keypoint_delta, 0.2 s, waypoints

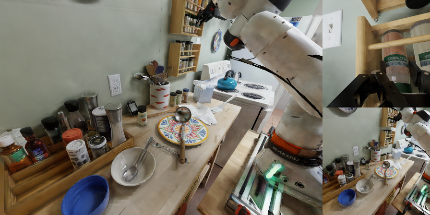R 282 -160 1153, -43 61 66, -86 -5 -51, 40. Camera 407, 2 46 89, 100 -4 0

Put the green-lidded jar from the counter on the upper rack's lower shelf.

R499490501477510474544515515
